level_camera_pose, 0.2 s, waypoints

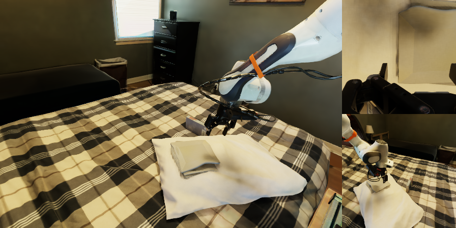R 238 490 646, -17 98 -5, -94 -17 -30, 88. Camera 744, 3 51 86, 100 -6 0
R559622411483598495406483470088

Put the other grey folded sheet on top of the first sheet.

R562611408483598494406482470088
